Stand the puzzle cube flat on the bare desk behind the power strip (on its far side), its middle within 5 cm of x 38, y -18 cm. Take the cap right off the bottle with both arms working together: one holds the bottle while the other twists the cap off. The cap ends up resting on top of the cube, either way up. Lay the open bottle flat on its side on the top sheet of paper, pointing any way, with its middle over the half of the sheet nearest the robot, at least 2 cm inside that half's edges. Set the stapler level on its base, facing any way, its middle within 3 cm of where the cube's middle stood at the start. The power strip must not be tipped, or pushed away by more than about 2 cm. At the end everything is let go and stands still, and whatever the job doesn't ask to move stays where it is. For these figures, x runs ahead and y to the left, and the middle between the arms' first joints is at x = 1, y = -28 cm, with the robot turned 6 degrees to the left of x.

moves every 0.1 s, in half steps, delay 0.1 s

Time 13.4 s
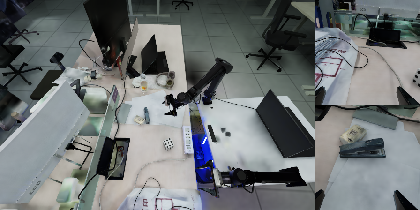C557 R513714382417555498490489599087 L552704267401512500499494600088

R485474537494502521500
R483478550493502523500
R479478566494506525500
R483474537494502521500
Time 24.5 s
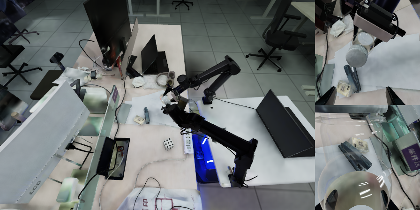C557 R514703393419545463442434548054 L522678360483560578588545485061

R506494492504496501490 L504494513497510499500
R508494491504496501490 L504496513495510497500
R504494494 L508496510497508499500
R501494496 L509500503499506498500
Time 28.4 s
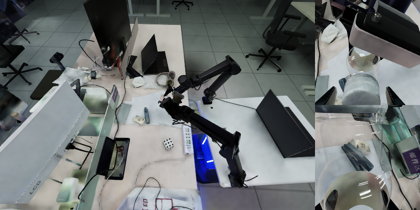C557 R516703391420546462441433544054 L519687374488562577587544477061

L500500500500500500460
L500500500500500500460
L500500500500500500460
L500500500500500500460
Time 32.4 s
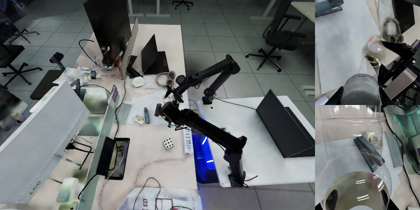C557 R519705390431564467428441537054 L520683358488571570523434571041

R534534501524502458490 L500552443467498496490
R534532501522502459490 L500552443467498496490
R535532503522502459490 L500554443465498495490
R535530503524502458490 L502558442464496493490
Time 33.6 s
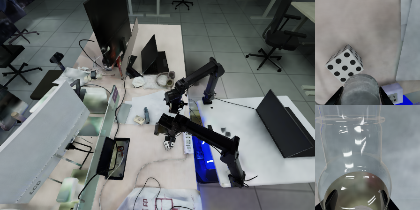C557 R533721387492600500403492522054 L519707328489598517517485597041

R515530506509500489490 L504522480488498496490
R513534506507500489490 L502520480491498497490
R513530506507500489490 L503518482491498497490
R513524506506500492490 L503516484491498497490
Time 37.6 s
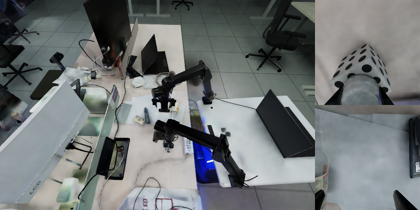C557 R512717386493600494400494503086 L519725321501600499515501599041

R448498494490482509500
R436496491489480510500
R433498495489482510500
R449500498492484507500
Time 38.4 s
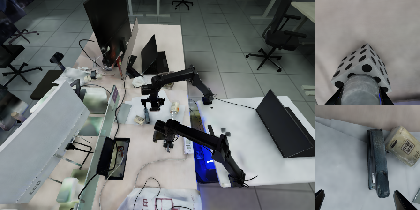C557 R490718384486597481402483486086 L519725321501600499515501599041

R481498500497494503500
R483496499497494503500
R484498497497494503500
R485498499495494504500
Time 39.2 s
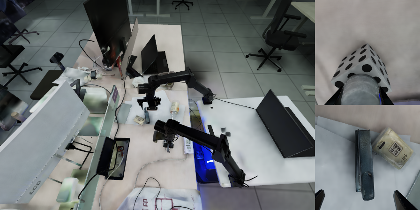C557 R485718384485596476404480481086 L519725321501600499515501599041

R497496499
hold
hold
hold
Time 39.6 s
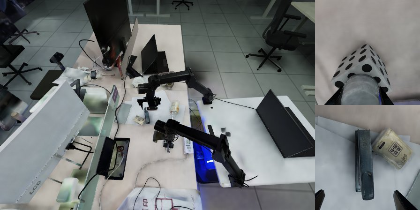C557 R485718384485596476404480481086 L519725321501600499515501599041

hold
hold
hold
hold
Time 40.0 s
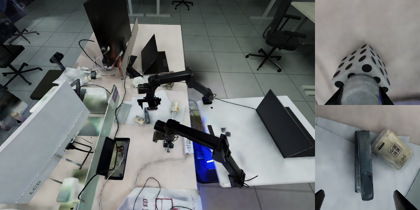C557 R485718384485596476404480480086 L519725321501600499515501599041

hold
R496512495501500497471 L502498499499500498526
R491522492503500495471 L502498499499500498526
R491538490502500493484 L504472499503500503522
R494546489503500491500 L506448498507500508500
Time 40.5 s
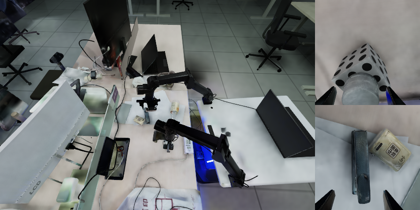C557 R483719384485596476404480480061 L519724321501600499515501599062

R492542490502502493500 L518432490509500514500
R495536491 L532434483511500515500
R496526495 L529452486509500514500
R496526493 L531466486511500515500
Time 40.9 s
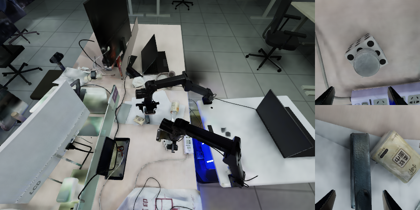C557 R482727381489597476403484480059 L523711318492600504515497599066

R496526495 L536478482511500515500
R496524495 L535478484509500514500
R497520497 L524480490509500514500
R497518497 L518488492508500510500
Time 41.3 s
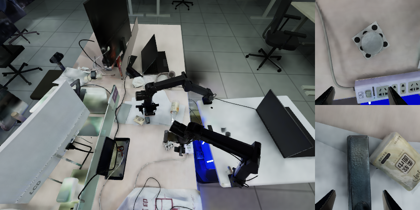C557 R482731381489596476403484480059 L530706314484598509516493599066

R499516496 L515490495507500508500
R499516498 L512492498504500507500
R499514498 L510494499504502505500
R500514500 L508496498504500505500
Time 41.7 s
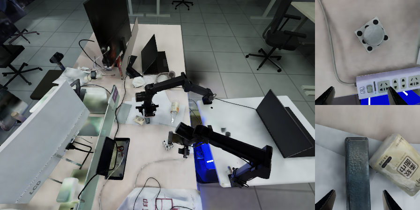C557 R481733380489596476403484480059 L534704311478597512516491598066

R500514500 L510496497
R499512498 L508494498504500505500
R497510499 L506496500
R500510500
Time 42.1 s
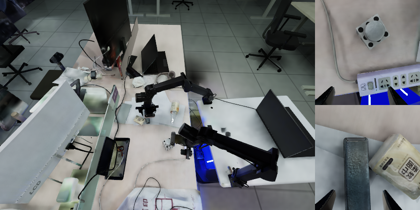C557 R481735380489596476403484480059 L537703310475596514516490598066

R501506502
L499502503
L499502503
hold
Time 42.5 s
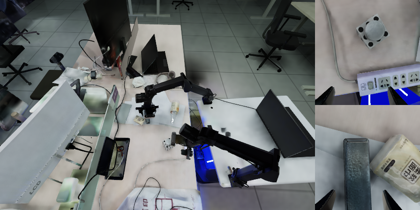C557 R481736379489596476403484480059 L537702310475596514516490598066

hold
hold
hold
hold
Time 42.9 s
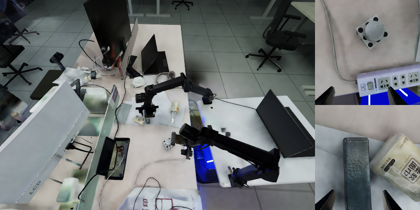C557 R481736380489597477403484481059 L537703310474596514516490598066

R500500500500500500460
R500500500500500500460
R500500500500500500460
R497500499500498500473
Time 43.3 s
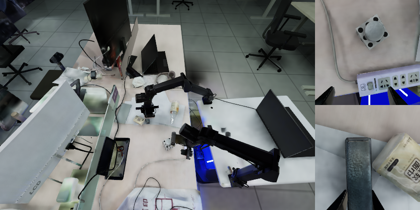C557 R481736380489597477403485481028 L537703310474596514516490598066

R497500499500498500473
R497502499500500500473
R504480505501500502478
R512456511501500502478
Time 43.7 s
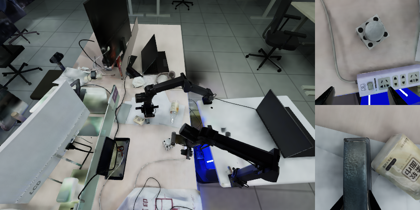C557 R481735379489597477403485481022 L537703310474596514516490598066

R535454529501500502478
R553456539
R538464534
R534476533
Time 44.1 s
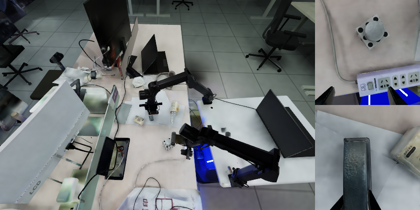C557 R489731385491597478403486481022 L537703310474596514516490598066

R540484533497498503490
R542484531
R520482517
R511494507495498504490
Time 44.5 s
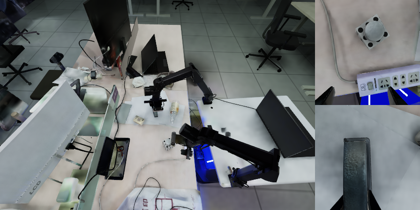C557 R497730392491597479403487481022 L537703310474596514516490598066

R509504503495498504490
R511506503
R504502501
R503498501495500504490
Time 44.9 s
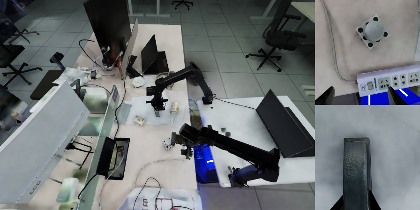C557 R500734393491597479403487480022 L537703310474596514516490598066

R501492497
R499496498
R499502498
R499506498
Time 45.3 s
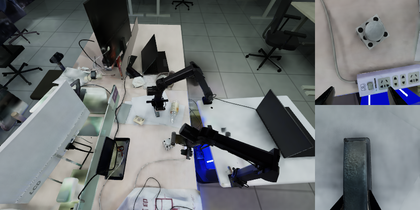C557 R500735394490597478403485481022 L537703310474596514516490598066

R498508501
R498508501
R498506501
R498506501
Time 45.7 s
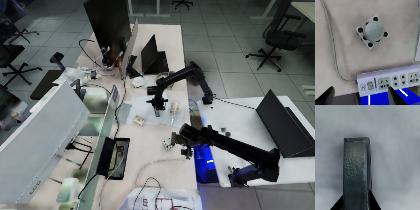C557 R500735394489596476403484481022 L537703310474596514516490598066

R498506501
R498506501
R498506501
R498506501
R498506501
R498504501502500499534
R498504501502500499534
R503478503502500499527
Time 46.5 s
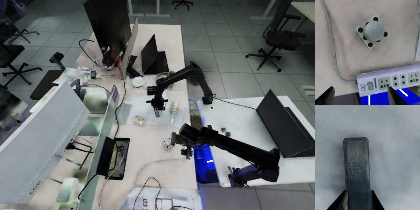C557 R499735394489597477403484481038 L537703310474596514516490598066

R506446506499500498508
R507414508
R508396510
R512404511
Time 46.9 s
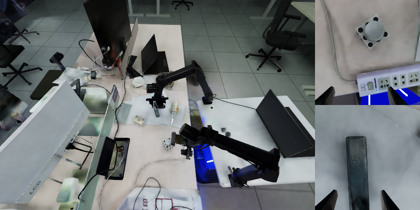C557 R499726395489597477403484481055 L537703310474596514516490598066

R514416510
R514450504
R511478503
R508492499
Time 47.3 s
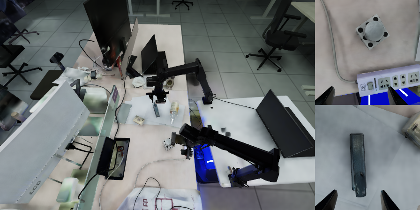C557 R500714396489597477403484481055 L537703310474596514516490598066

R504492499
R504490499
R504490499
R504492499
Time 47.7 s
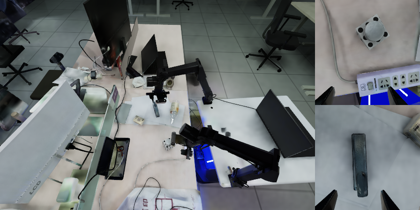C557 R501714396490597478403485481055 L537703310474596514516490598066

R502494499
R500496500
hold
hold
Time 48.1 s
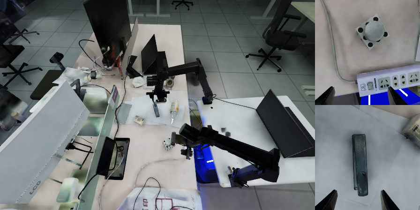C557 R501713396490597477403485481055 L537703310474596514516490598066

hold
hold
hold
hold
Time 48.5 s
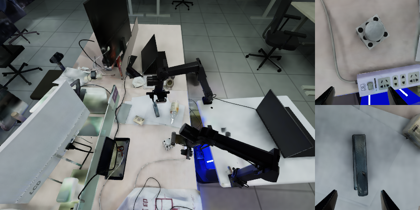C557 R501713396490597477403485481055 L537703310474596514516490598066

hold
hold
hold
hold
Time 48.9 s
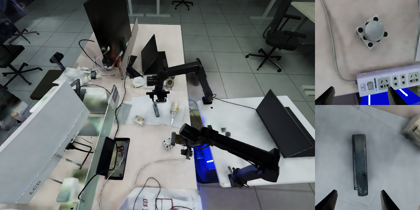C557 R501713396490597477403485481055 L537703310474596514516490598066

hold
hold
hold
hold
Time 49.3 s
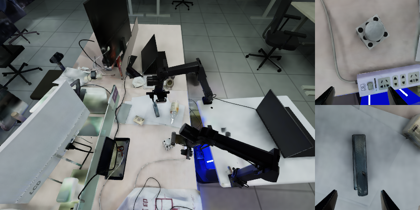C557 R501713396490597477403485481055 L537703310474596514516490598066

done
